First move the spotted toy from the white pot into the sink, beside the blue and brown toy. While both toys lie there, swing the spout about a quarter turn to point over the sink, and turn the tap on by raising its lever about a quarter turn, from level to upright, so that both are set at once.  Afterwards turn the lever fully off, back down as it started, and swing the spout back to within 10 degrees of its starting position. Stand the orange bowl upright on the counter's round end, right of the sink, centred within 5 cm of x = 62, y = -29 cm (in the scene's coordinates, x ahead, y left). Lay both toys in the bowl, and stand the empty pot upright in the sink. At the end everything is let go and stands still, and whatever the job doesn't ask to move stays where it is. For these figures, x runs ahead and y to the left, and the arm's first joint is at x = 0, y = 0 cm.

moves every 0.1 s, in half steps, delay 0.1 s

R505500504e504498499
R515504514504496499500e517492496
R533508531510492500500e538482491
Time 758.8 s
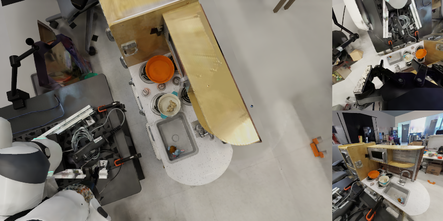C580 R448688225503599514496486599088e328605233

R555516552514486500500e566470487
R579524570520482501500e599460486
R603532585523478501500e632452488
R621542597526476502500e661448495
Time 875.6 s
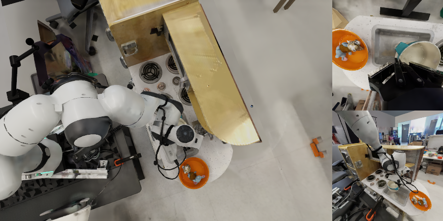C580 R519808262502600500453501588004e439660276

R511552480502488506497
R505572497501492504497
R503582505501494504497
R505564504
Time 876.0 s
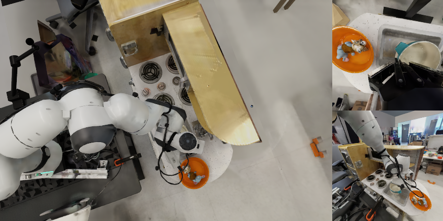C580 R519816258500600500449500586004e442666272

R509556503
R511548502
R513534501
R511532502
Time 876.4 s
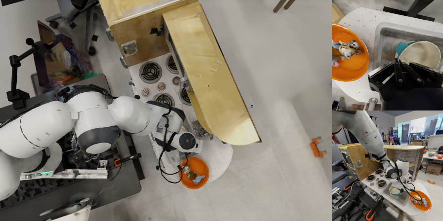C580 R519823258499600500448500585004e442673272

R510530500
R508528502
R508526502
R510520500
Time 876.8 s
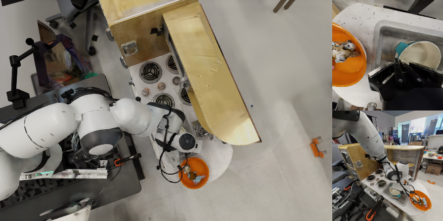C580 R519827258499600500447500585004e443677271

R510518500
R510518500
R508518502
R508516502
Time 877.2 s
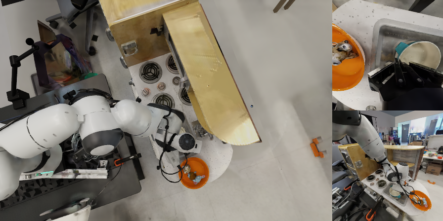C580 R519830258499600500447499585004e443680271

R508512502502502499529
R508506502502502499529
R510502500502502499526
R508500502502502499517
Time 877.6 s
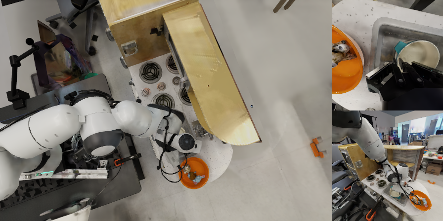C580 R519832258499600500447499585021e443681270

R508502502500502500507
R506502501
hold
hold
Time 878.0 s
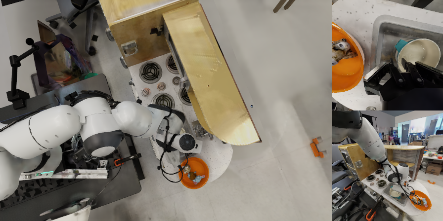C580 R520832258500600501447499585032e443682270

hold
hold
hold
hold
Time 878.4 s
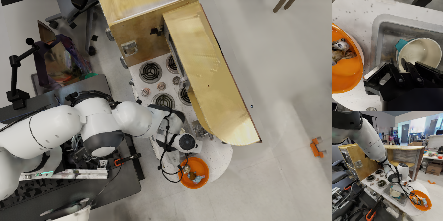C580 R520832258500600501448499585032e443682270

hold
hold
hold
hold
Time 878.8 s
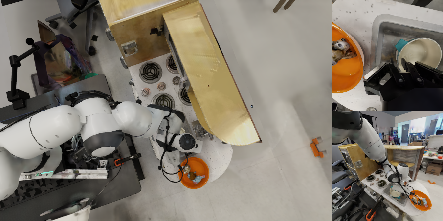C580 R520832258500600500448500585032e443682270

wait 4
R499478498
R499456498
R497416499500500500540
R490380500500500500540
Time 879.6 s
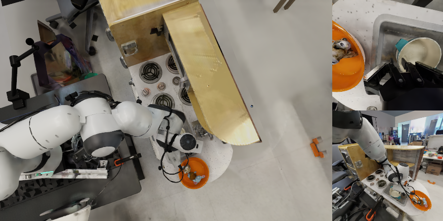C580 R522830258500600500448500585036e443679270

R473352496501500502540
R456338496499498503540
R442340496501496504534
R432348496501496504525
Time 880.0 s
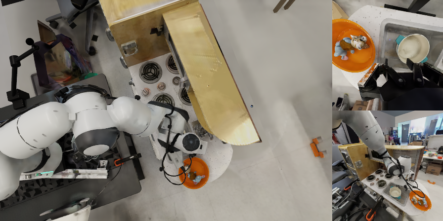C580 R524813257502600500449501586068e442667271

R430370497501496504516
R432388496501494504507
R439416496501494504500
R447436497501494504500
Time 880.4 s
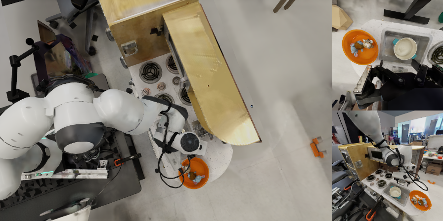C580 R519794256501600500450500586088e437650273

R457460498499494503500e473452514
R464474498499494503500
R470484501
R473490504
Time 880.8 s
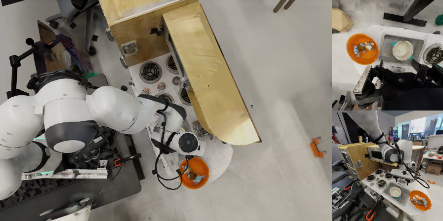C580 R517791255500600500449500586088e435645273

R478490503
R479490502
R482488502
R488490503
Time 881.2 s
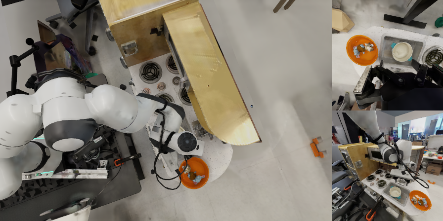C580 R515790255499600499448500585088e434644274

R495492503
R499496503
hold
R503504498
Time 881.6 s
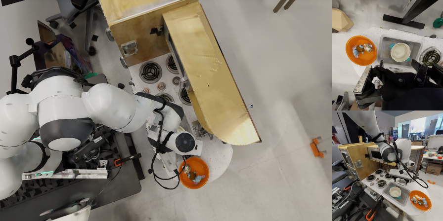C580 R513789256499600501447499585088e433642274

R503504498
R506504498
R506504498
R506504498
R506504498
R506504498
R504504499
R504504499
R503504501
R503504501
R503504501
R503504501
R503504501
R503502501
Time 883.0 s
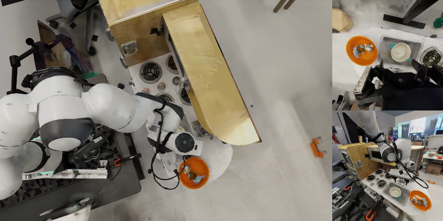C580 R514789256499600500447499585088e433643274

R504502502
hold
hold
hold
hold
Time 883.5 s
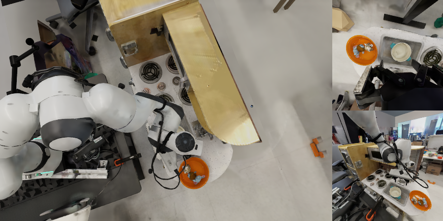C580 R514789256500600500447500585088e434643274

done
